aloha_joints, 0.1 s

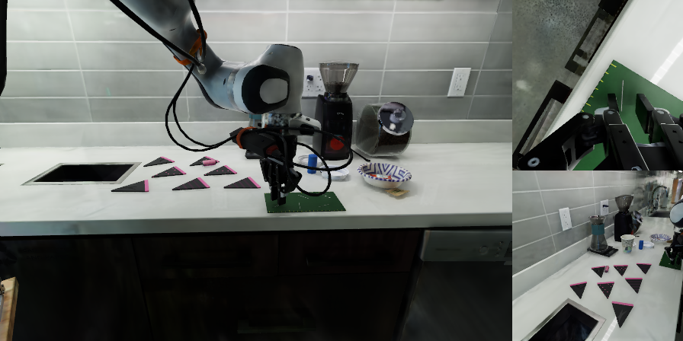R joints 1 31 3 -101 -3 132 8, 661 44 27, -1 0 -100, 3 100 0, 24. Camera 261 -426 351, 53 76 -38, 82 -58 0
[0.011, 0.539, 0.059, -1.757, -0.057, 2.309, 0.141, 0.28]

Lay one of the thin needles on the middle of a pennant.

[0.010, 0.552, 0.058, -1.756, -0.058, 2.323, 0.142, 0.27]
